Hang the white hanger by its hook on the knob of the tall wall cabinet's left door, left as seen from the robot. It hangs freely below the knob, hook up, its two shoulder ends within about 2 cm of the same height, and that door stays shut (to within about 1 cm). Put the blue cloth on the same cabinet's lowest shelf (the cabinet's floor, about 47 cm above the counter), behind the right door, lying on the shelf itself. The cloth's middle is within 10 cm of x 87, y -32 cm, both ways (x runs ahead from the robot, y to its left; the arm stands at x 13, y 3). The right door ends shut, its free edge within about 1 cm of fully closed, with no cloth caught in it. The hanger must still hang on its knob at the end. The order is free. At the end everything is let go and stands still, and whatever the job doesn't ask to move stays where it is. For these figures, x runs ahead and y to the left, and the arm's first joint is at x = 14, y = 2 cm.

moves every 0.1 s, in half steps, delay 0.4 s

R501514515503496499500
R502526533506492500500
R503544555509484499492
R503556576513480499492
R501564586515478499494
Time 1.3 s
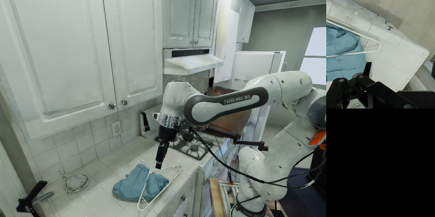C521 R496613374479596482482478404088e629545377

R500566590515478501495
R501566588516476502495
R501564586516476502495
R501564586517476500495
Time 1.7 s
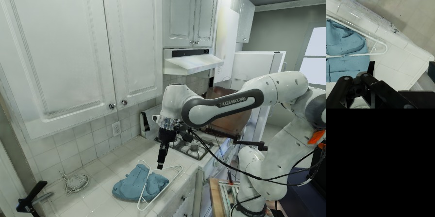C521 R497619380482597484488482402080e627544377

R501564586517476500495
R501564586516476502500
R501564588515476501495
R503564589515476501495
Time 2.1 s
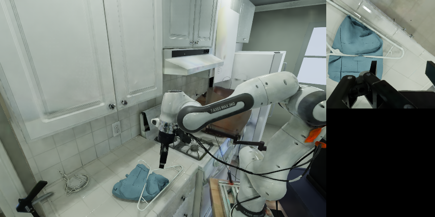C521 R497628392484598489498489401074e624543379

R503564589517476500500
R503564589517476500495
R503564587517476500495
R503564587515476499500
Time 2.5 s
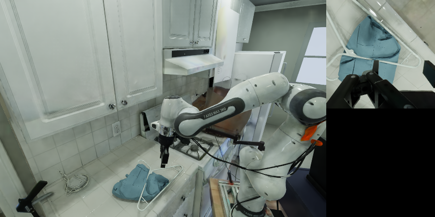C521 R498638404486599494509496401066e619542380

R503564587515476499495
R503564589517474500495
R502560584517476500495
R501544565513482501500
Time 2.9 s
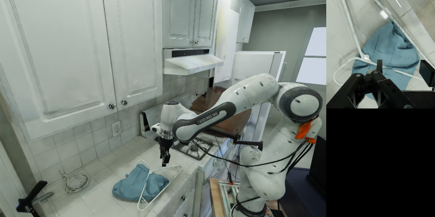C521 R498648417487599501521503402059e613541382

R501538554510484502494
R500530549510484502495
R501528548510486502500
R503524544508488501500
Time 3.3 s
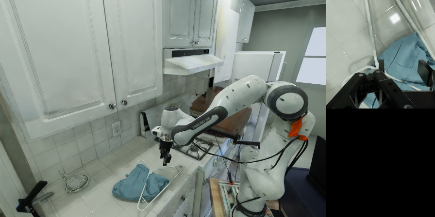C521 R499656427488599505530509405054e607541384

R503522537508490501500
R502518533506490500500
R501514530506492502500
R501512530506492502500
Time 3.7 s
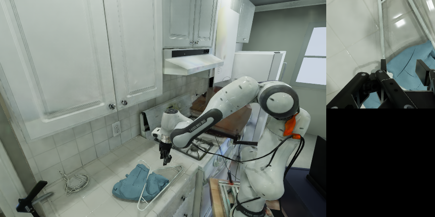C521 R499661433488599508537512408048e602541385

R501510530506492502500
R501510530506492502500
R502506524506494502500
R501504520506494502500
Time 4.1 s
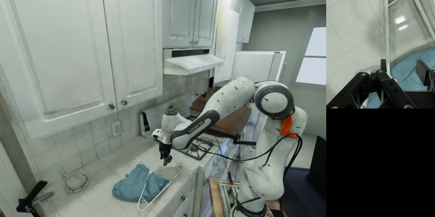C521 R499664436488599509539513409048e599541386

R500500517506496502500
R501500515504496501500
R501498513
R501498513
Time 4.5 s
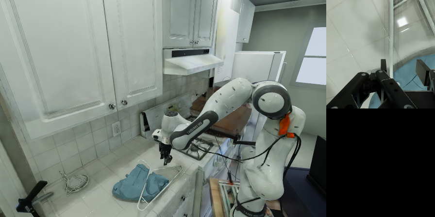C521 R499665438488599510541514410048e598541386

R501498513
R501500509
R500500504
hold
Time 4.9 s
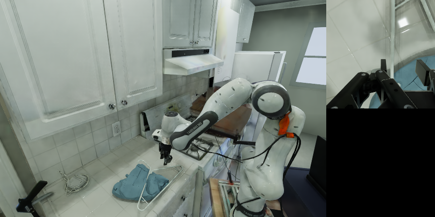C521 R499666438488599511542515410048e598541386

hold
hold
R500512500
R497526501
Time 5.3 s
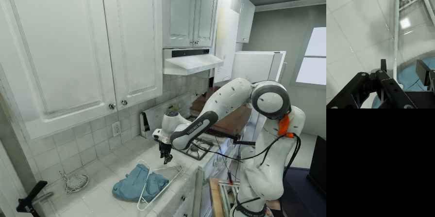C521 R499665440487598512542516411048e598541387

R497550503500500500492
R496566505500500500492
R497566503498502499494
R495562502
R493552502
R491542501
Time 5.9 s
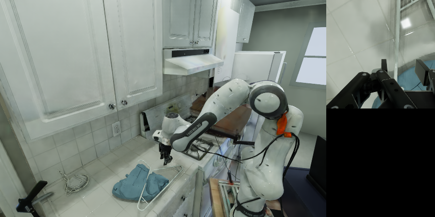C521 R499669440487598512543517411043e595542387

R492534499
R492520499
R492516499
R490514498
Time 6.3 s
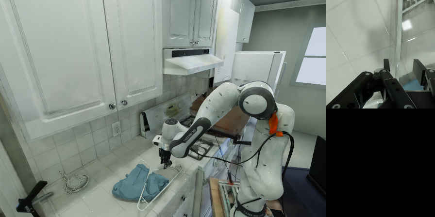C521 R499678441487598513543517411040e588543389

R490516498
R490518498
R490520498
R490514498
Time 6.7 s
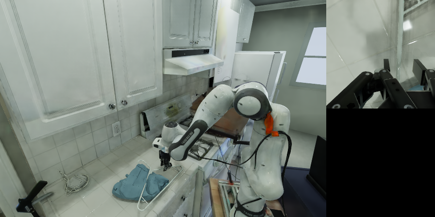C521 R499682442487598513543517411040e584544390

R491508496497502501460
R489502496497502501460
R489500496497502501462
R489498496497502501471
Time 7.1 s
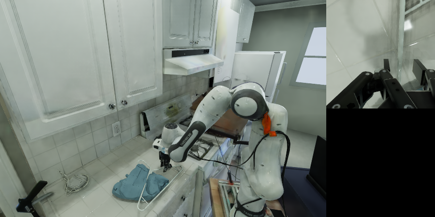C521 R499684442487598513543517411040e581544390

R489498496497502501481
R489498496497500501490
R491500495498500499493
R493500495498500499493
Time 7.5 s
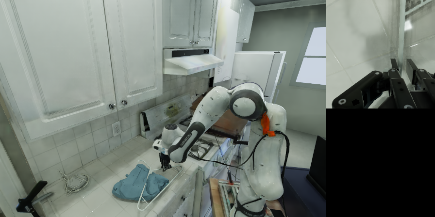C521 R499685442487598512543517411015e580545390

R497500497499500497493
hold
hold
R505500498
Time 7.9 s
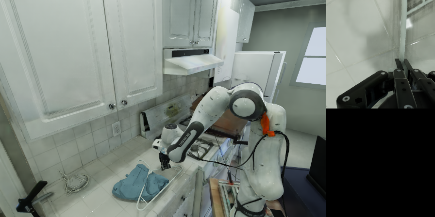C521 R498685442486598512542516411007e580545390

R505500498
hold
hold
hold
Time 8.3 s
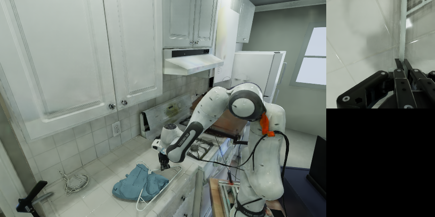C521 R497685442487598512542516411007e579545390

hold
R503482497
R506466496
R508434490501500503493
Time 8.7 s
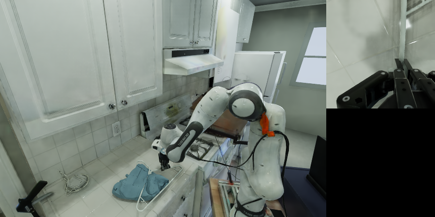C521 R498685442488599511542516411007e579545390

R512402485
R502378471505496510493
R495366457509490516493
R477366438512482526493
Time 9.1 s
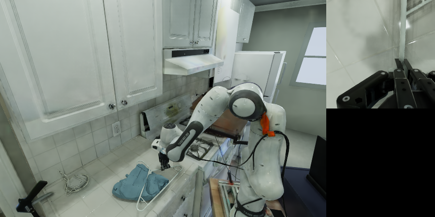C521 R498683442488599511543515411007e583544390

R469374420516476532493
R462382409516472536493
R456386406517472539493
R452386413520474542493
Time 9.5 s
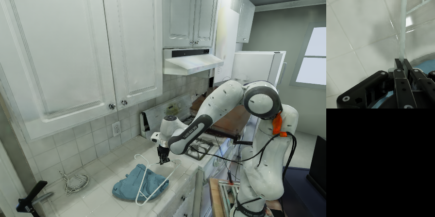C521 R495668439484598513546519413007e593542387

R451386421522476545493
R449386436523482545493
R452386447525488548493
R456392468526498549493
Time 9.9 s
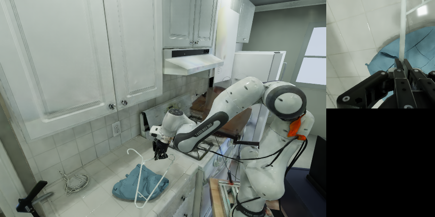C521 R487650428467593517554534423007e607541383

R461398485526506549493
R467410502525514546493
R472418513523518545493
R476426523522522543493
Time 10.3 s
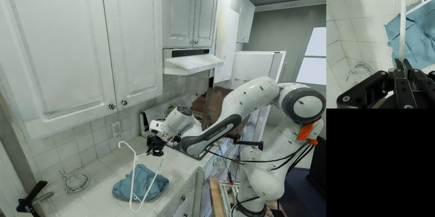C521 R476632418446581523552554434007e615542378

R478430530521526540493
R479430537521530540493
R481430540524532539493
R484430543524534539493
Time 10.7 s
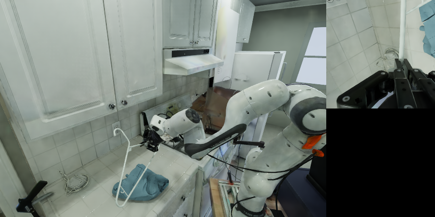C521 R469618418431563536534572440007e613543363

R484430543526534540493
R484428541525534542493
R482428542527534542493
R491446531522524532493
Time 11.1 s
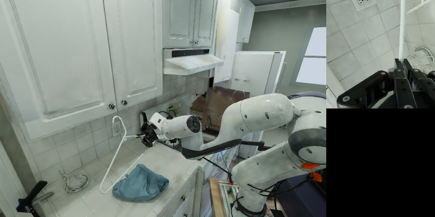C521 R464607423427545551511582443007e601550341

R495466519518514520493
R501482509510506512493
R500488504505502508493
R500492504502500507493
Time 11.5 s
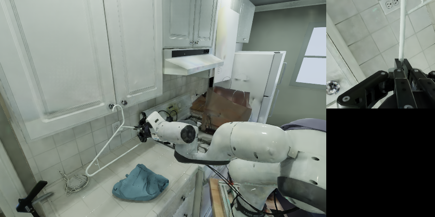C521 R461598429430527566488586451007e588564323

R500496506502500507493
R500496504500498506493
hold
hold
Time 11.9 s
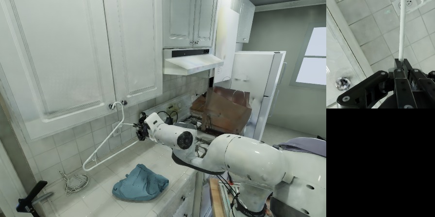C521 R461595430432521571482588457007e583572317

hold
R503504499
hold
hold
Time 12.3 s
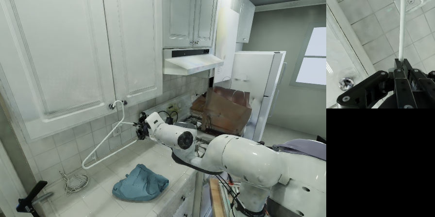C521 R460594431432519570479588457007e582573316

hold
hold
hold
R492498510
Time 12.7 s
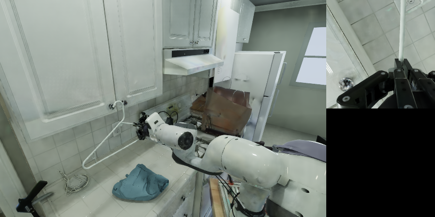C521 R461595431431518570479588457007e581574316

R483496521
R467494543502498501493
R451492556
R451492550
R447490544
R445490533
R452490520
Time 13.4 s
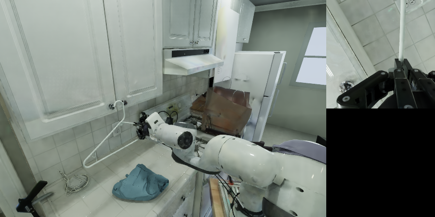C521 R459595434432517571479588458007e577574318

R455496517
R460502515
R463506514
R469506509499496502493
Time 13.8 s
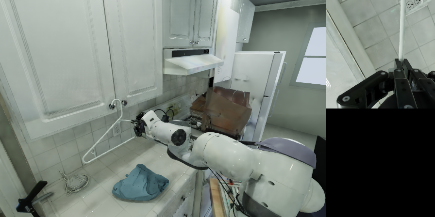C521 R455595440432517571479589459007e569575321

R474508505
R480506501
R483506500
R484504498502500505493
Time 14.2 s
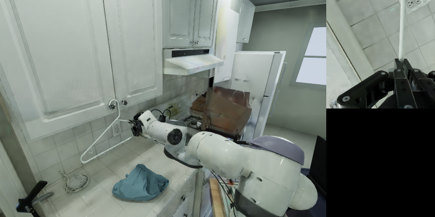C521 R451597443432517571479589459007e565575323

R485500499
R487494499
R491492501
R492490503
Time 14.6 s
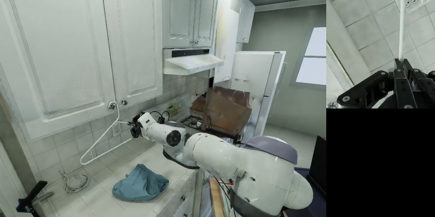C521 R450600443431518570479588458007e563576324

R493490502
R493490502
R491490501
R491492501
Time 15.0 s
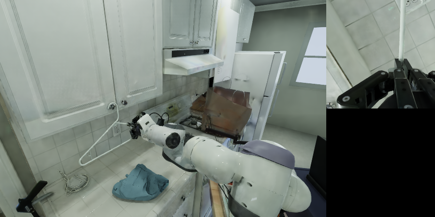C521 R449601443431516570478588458007e562579323

R494492500
R494496500
hold
hold
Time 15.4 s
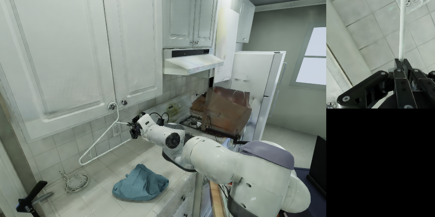C521 R449600443431516571478588459007e561579323

hold
hold
hold
R503506499
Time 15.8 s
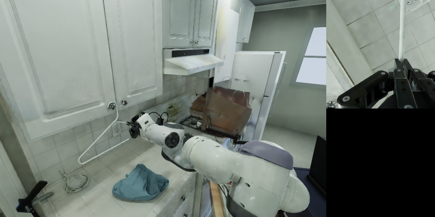C521 R448600443431515570477588459007e561579323

R504512500
R506518500
R508516501
R508512501
R510506502
R511506500
R511506500
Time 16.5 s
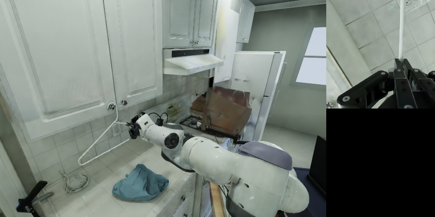C521 R448601443431516570478588459007e560580323

R511506500
R511506500
R508506501
R508504501
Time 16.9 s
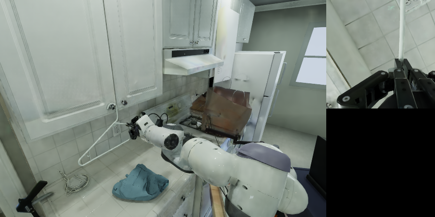C521 R448601443431515570478588459007e560581323

R506504500
R506504500
R506504500
R506504500
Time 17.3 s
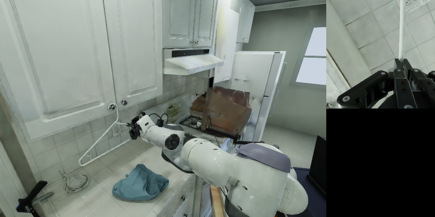C521 R448602443430515570477588459007e560581323

R506504500
R506504500
R506504500
R504504501
R504504501
R503504503
R503504503
R503504503499500497529
R503504503499500497529
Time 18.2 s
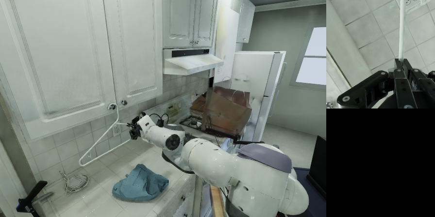C521 R449602442430515570477588459007e560581322

R503504503499500497529
R489494494501498498520
R482486487502496501511
R479486488
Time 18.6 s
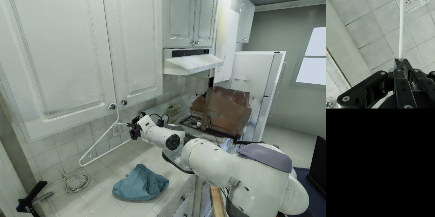C521 R450603444431516571477588459016e560581322

R482486491
R486488497
R493492502
R496496505
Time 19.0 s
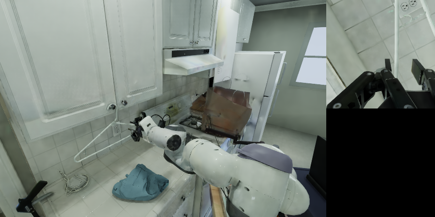C521 R451604444431516571478588458036e560581322

R500498506
R500498506
R500498506
R510496495
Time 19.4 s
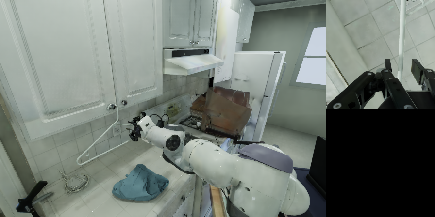C521 R449602442430515570478588459036e560581322

R522494483
R541490460497500501500
R562488438
R561494440
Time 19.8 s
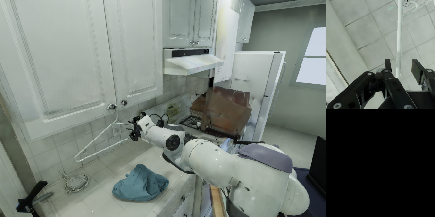C521 R449602442431515570478588459036e561581322

R561490440481506504500
R557482447469512509500
R545474455456516515500
R535476460448516519500
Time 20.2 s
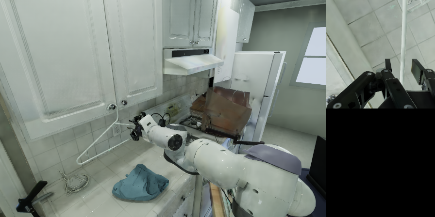C521 R452599439430514570477588459036e566579320

R524482466444516519500
R515484472443516521500
R506480472442516523500
R502474473442516523500
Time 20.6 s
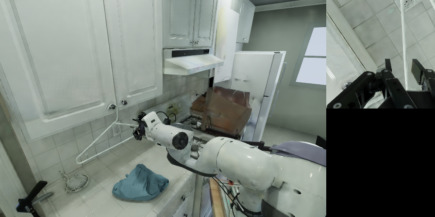C521 R458593432434519573470582452036e580574317

R498466476441514525500
R495458479443514526500
R490450488443512526500
R485442494443510526500
